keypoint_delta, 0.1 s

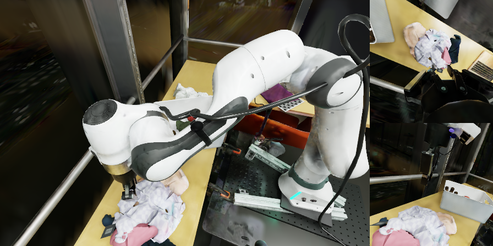R -165 602 280, 0 100 0, 16 0 -99, 45. Camera 907, 0 72 69, 100 0 0

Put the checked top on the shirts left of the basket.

done
